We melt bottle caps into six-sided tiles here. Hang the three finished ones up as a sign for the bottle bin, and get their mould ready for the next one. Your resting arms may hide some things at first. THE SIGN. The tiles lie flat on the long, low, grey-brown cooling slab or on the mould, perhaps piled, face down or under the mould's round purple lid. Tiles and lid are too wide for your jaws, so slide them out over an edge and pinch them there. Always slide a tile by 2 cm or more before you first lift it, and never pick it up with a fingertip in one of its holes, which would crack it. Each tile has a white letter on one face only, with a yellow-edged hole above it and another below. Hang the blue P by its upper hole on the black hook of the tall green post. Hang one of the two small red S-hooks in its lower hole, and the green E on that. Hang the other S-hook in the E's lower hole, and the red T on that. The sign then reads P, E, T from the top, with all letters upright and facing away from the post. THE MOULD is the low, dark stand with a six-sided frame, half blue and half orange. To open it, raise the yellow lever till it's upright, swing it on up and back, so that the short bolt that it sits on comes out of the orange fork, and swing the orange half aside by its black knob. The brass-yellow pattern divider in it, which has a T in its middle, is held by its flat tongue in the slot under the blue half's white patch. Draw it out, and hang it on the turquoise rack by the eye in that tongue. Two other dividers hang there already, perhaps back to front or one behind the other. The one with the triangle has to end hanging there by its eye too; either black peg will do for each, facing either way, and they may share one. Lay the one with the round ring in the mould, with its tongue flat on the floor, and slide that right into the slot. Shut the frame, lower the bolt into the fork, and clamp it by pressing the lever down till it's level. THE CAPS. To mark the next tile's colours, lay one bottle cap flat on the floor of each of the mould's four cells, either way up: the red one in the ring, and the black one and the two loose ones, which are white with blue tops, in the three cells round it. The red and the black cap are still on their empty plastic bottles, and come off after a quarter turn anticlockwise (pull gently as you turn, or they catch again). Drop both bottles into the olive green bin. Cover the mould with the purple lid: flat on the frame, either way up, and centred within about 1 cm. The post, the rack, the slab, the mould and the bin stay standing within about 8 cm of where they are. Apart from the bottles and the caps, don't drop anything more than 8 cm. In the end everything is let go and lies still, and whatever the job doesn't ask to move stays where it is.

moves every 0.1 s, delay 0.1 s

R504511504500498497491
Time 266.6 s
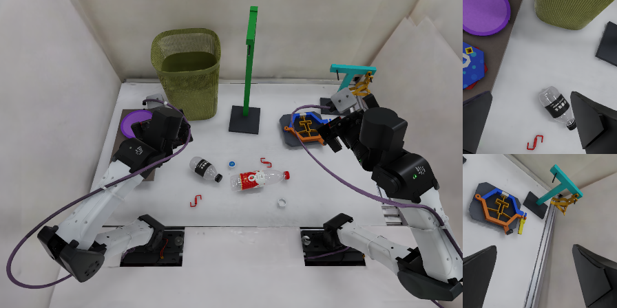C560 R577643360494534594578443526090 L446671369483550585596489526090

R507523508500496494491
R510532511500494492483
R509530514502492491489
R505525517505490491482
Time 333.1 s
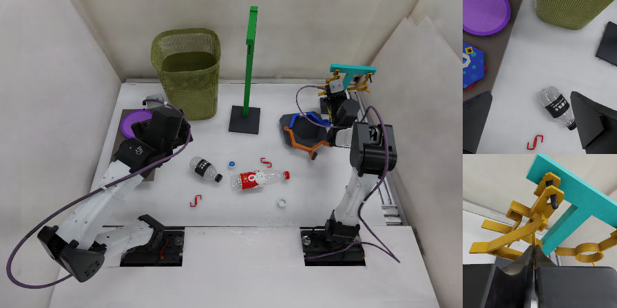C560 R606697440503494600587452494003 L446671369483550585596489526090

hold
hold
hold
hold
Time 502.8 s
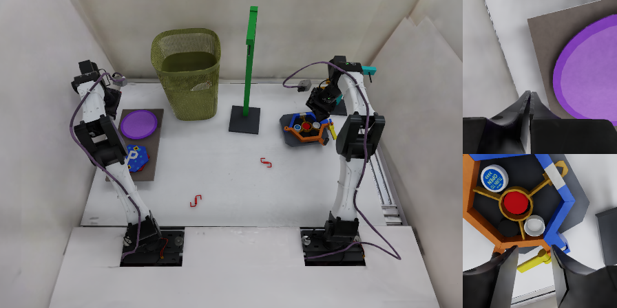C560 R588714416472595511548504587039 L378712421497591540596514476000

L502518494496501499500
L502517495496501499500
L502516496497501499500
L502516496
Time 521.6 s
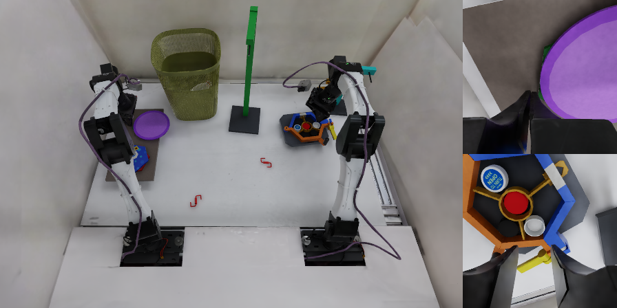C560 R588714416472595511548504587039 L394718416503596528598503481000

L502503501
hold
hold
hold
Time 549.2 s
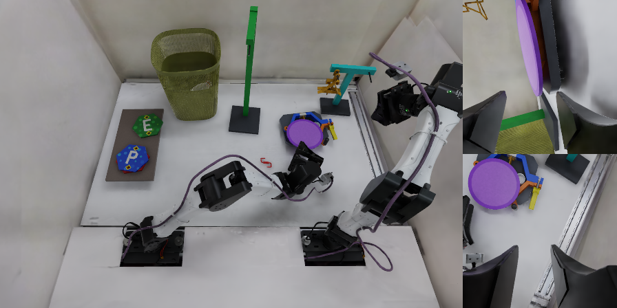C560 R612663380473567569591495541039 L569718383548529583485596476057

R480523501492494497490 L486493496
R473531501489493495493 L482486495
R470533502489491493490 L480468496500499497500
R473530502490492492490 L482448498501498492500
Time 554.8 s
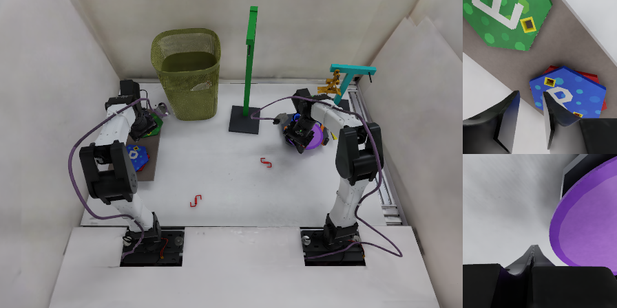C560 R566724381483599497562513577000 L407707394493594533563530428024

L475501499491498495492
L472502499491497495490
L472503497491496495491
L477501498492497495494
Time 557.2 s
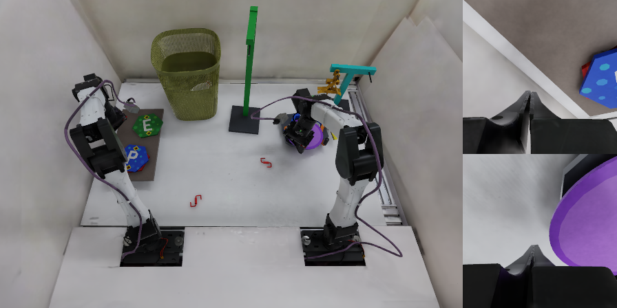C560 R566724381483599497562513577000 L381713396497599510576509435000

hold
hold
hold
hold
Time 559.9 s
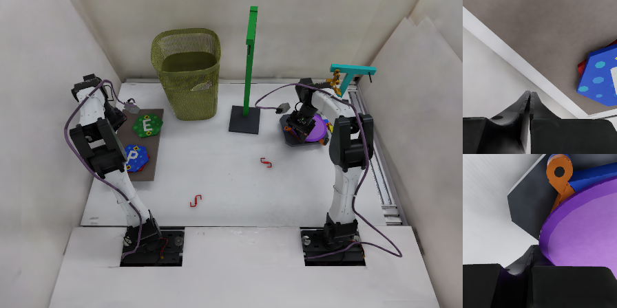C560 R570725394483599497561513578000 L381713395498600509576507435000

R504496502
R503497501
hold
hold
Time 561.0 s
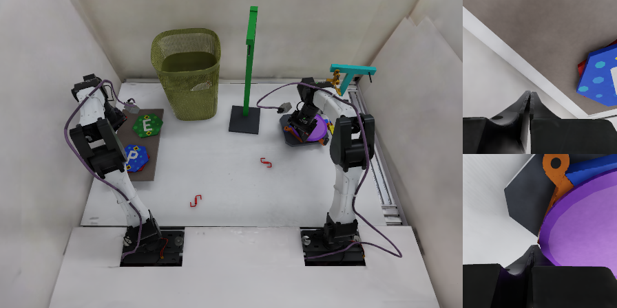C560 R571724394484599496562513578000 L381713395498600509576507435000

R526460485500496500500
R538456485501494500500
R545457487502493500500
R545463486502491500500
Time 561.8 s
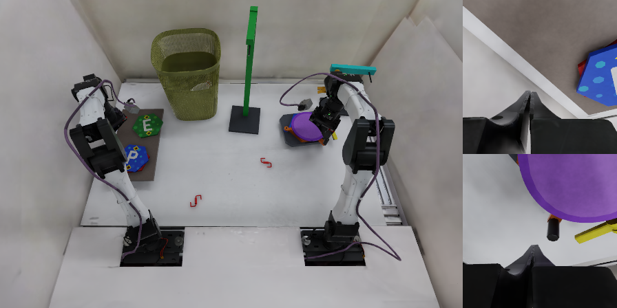C560 R591711391484599494554514583000 L381713395498600509576507435000

R522503511499494500500
R514514512497495500500
R509519517497495500500
R507517519498496500500
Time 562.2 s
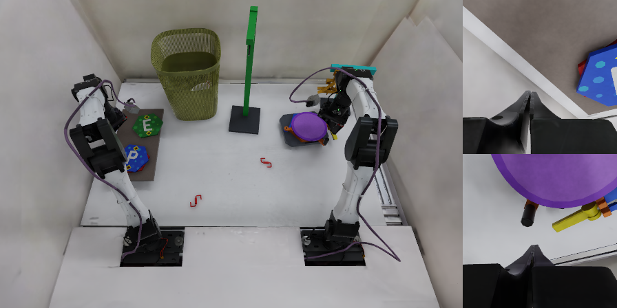C560 R598714396484599494551513585000 L381713395498600509576507435000

R505511514
R504511506
R502511500
R501512498
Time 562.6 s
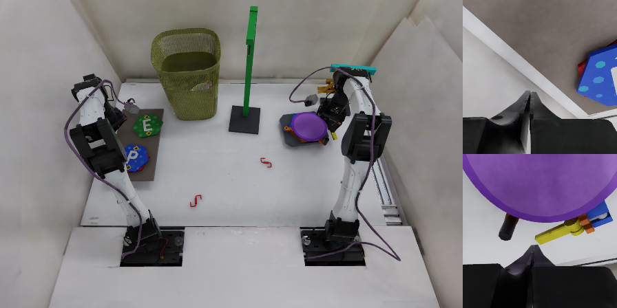C560 R600717401485599493549514586000 L381713395498600509576507435000

R500515498
R499514497
R500513499
R500514499
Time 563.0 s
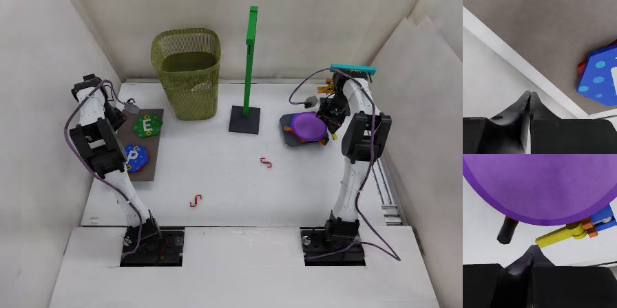C560 R600720400485598492549514586000 L381713395498600509576507435000

R500515498
R499516497
R499513498
R500509498
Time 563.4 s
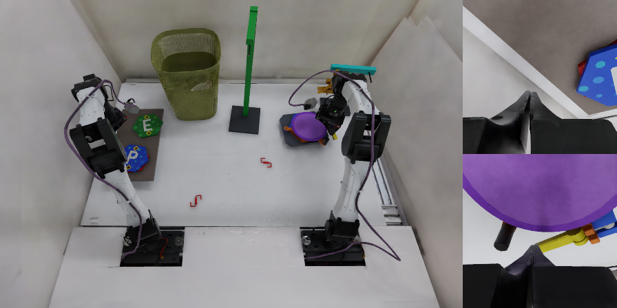C560 R600722400484598492549515586000 L381713395498600509576507435000

R500507499
R499507497
R499507497
R499506497
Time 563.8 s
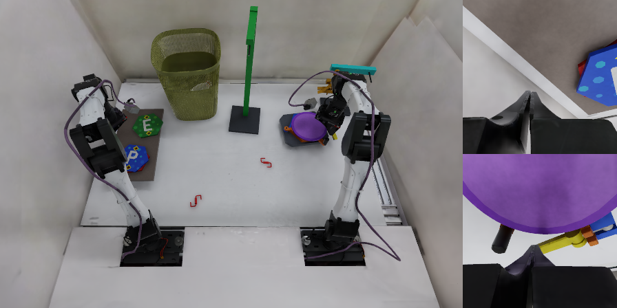C560 R600723401485599493549514586000 L381713395498600509576507435000

R499505497
R500503499
R500502499
hold
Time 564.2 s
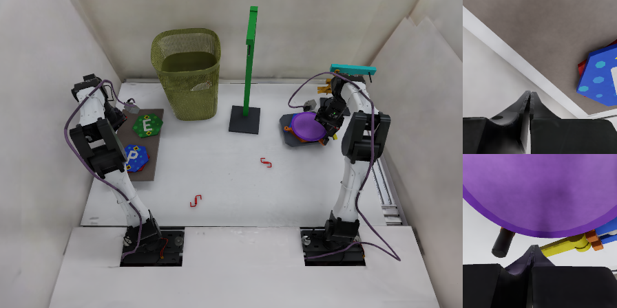C560 R600724400485598492549515586000 L381713395498600509576507435000

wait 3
R499500501
R498500503
R498500504
R497500506
R497497509
R496495511
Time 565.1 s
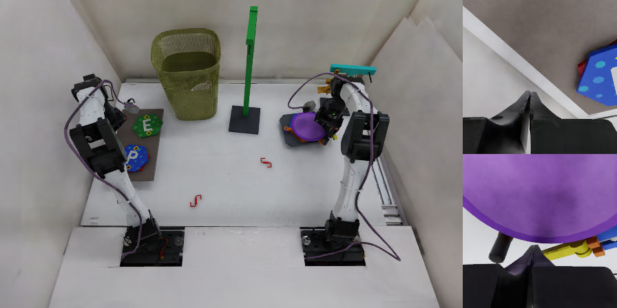C560 R600726400484598490548516586000 L381713395498600509576507435000

R495494510
R492494508
R490494506
R488494505
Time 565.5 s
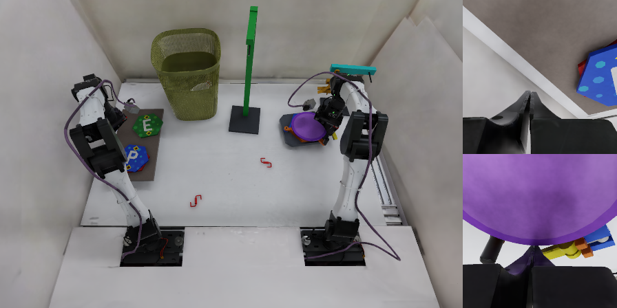C560 R600726403485599492549514586000 L381713395498600509576507435000

R486494505
R488494504
R490495503
R491495502
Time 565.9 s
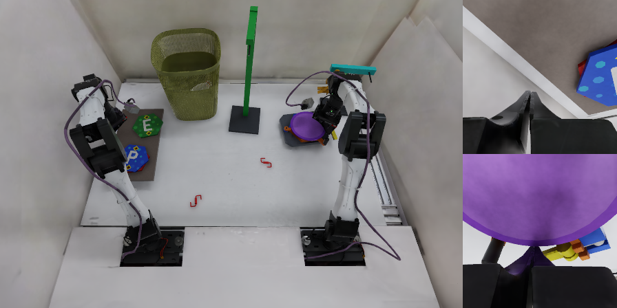C560 R598726404485599492549514586000 L381713395498600509576507435000

R492495502
R492495502
R492495502
R493496502
R495497501
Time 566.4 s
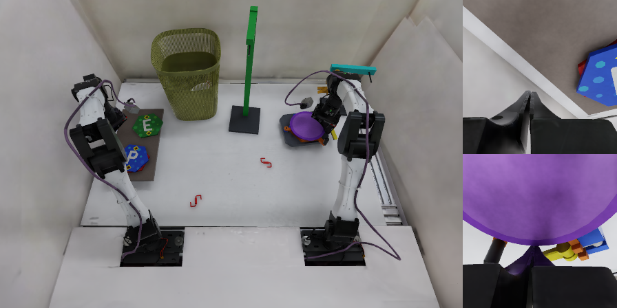C560 R597725404485599492549514586000 L381713395498600509576507435000

R497499500
hold
hold
hold
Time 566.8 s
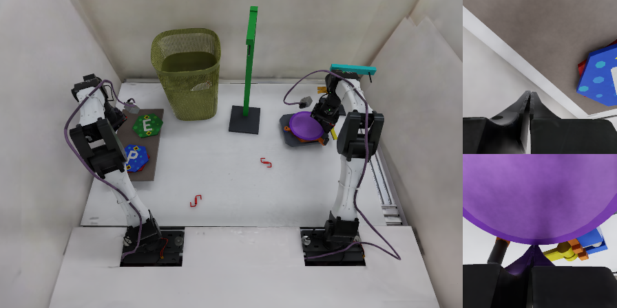C560 R596724404485599492549514586000 L381713395498600509576508435000

R503500498 L501500499499497495500
R507499496 L502501497497494489500
R508493495 L505505495497493488500
R508487494 L511511490497494487500
R508481494 L519517485497496490500
R509476495 L523518486498498492500
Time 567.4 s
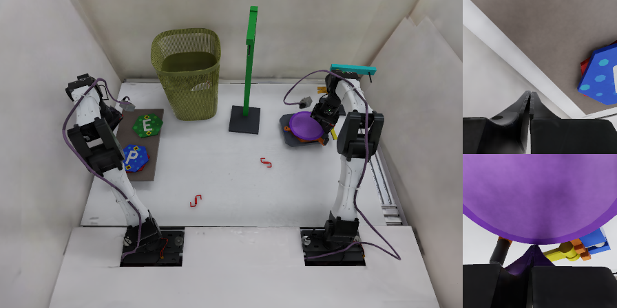C560 R596724403485598490549516586000 L380715394505600507580500440000

R510476497 L521514490500499495500
R510478496 L516502498504500498500
R509479496 L513495504507500500500
R508479496 L511494505506501500500
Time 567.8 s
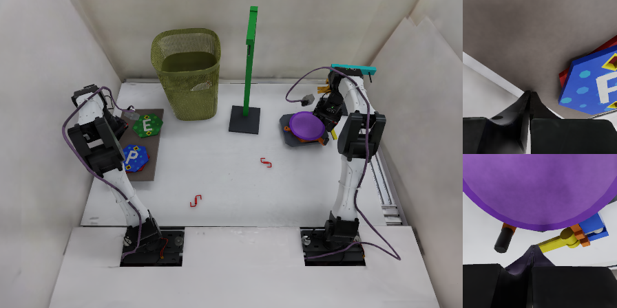C560 R597719403485598491549516586000 L384721389509600502581494441000

R508482497 L511496503505501499500
R507488496 L511499502504501499500
R507490497 L512501500504500499500
R507492498 L513500500504500499500
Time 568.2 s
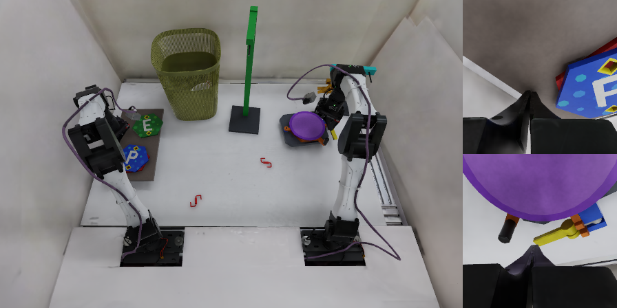C560 R598717402485598491549516586000 L385722389508600504581495441000

R507492499 L512499501504501499500
R506492500 L511499501503501498500
R506492500 L510499502502501498500
R503492500 L510499501502501498500
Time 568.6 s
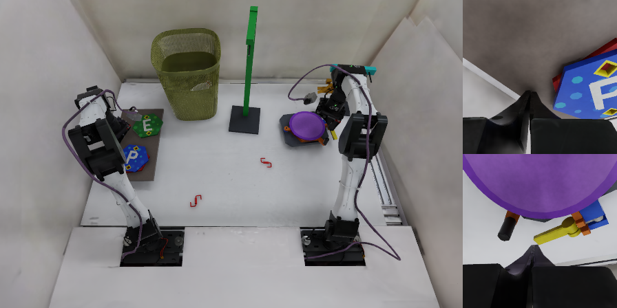C560 R599717402484598490549516586000 L386722388507600505581497441000

R501493501 L510499501502501497500
R499493501 L510499501501501497500
R499493501 L510499501
R499495501 L507499501
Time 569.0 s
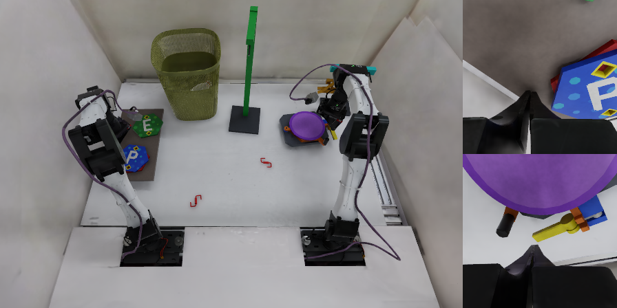C560 R600715402485598491549515586000 L387722389508599506581497441000

R499498501 L505499500
L502499499
hold
hold
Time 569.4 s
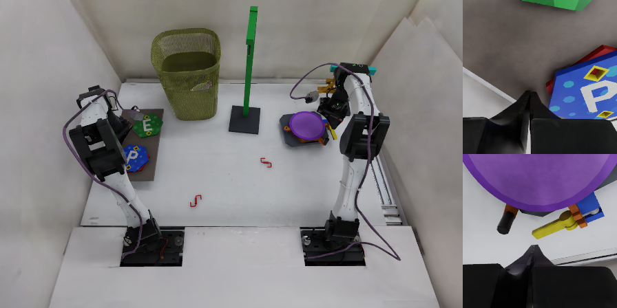C560 R600714402485599492549514586000 L388722389510599507580496441000

hold
hold
hold
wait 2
L498499499
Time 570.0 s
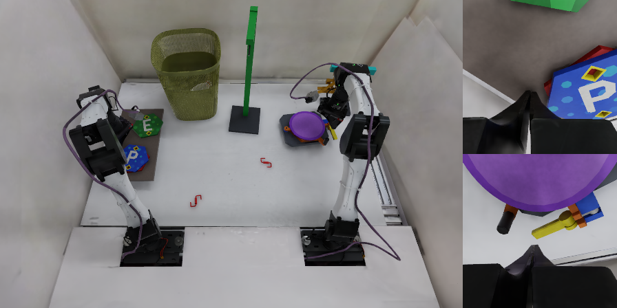C560 R600714402485599492549514586000 L389722389511599506580495441000

L498499500
L498499500
L498499501
L500499500
L502499499
L504498498
L506498498
L510498497
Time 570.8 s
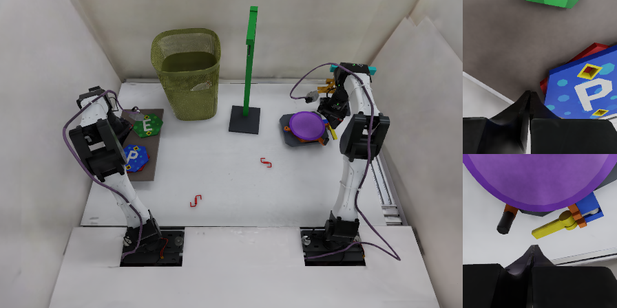C560 R600714402485599492549514586000 L390721388511599506580494441000

L513499495
L515500493
L515500493
L511501496
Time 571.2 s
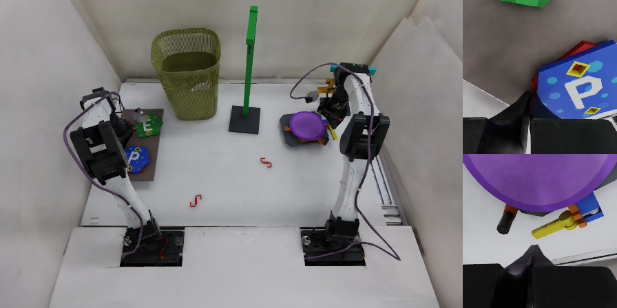C560 R600714402485599492549514586000 L394720385511599506580495440000

L510503496
L508504497
L508503497
L508503497
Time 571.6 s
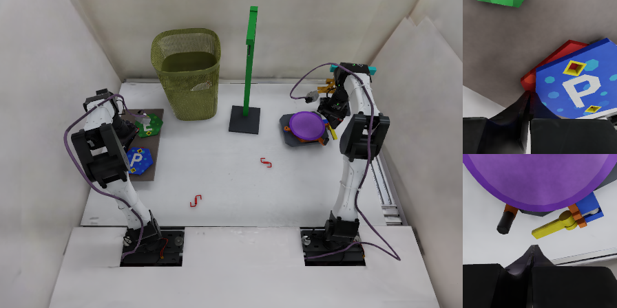C560 R600714402485599492549514586000 L396720383510599506580495441000

L507502499
L506500500
L506499500
L506497500
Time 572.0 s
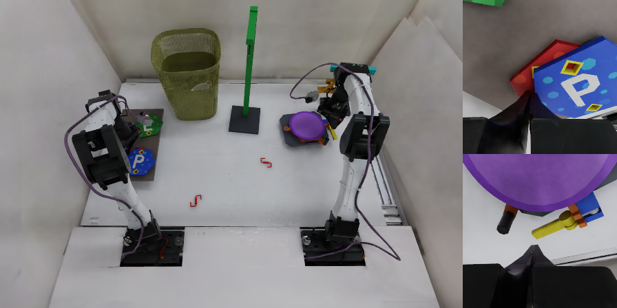C560 R600714402485599492549514586000 L398720381511599506580495441000

L504498500
L502499501
hold
L501502500
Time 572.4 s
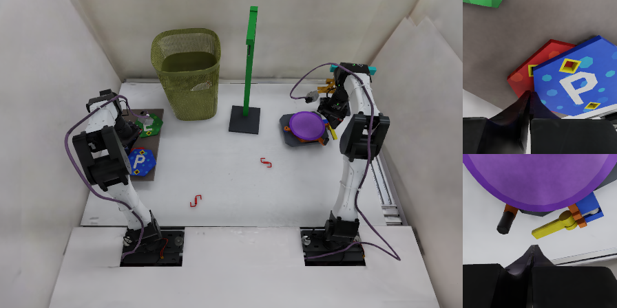C560 R600714402485599492549514586000 L399719381510599507580496441000

L501502500
L501502500
L501502501
hold
hold
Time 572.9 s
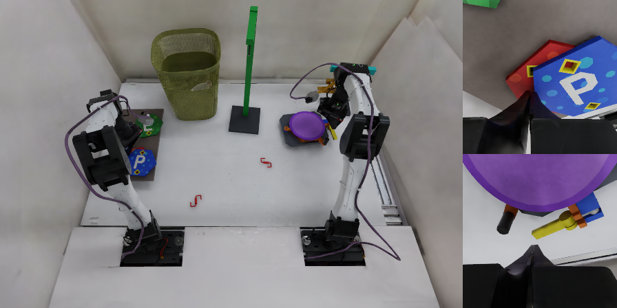C560 R600714402485599492549514586000 L400719381510599506580495441000

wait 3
L501500499
L504501497
L507502494
L509502493
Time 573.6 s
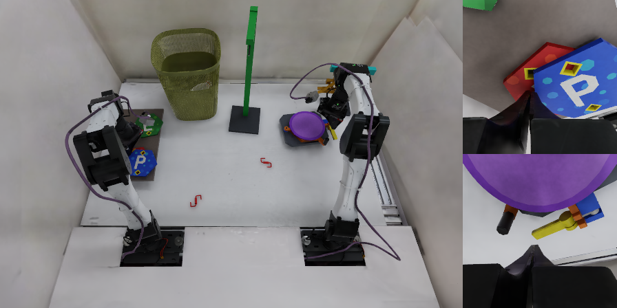C560 R600715402485599492549514586000 L400720381510599506580495441000

L511501493
L511501493
L511501493
L510501493
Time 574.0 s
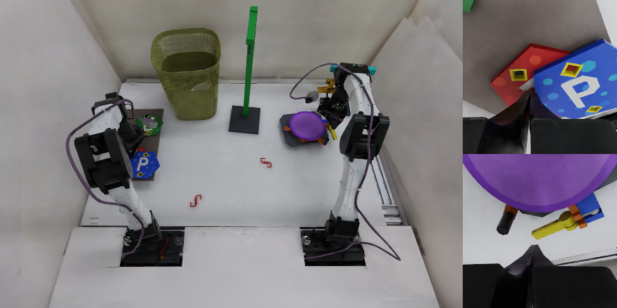C560 R600715402485599492549514586000 L403720379509599507580497440000

L509501494
L508501494
L509500494
L510500493
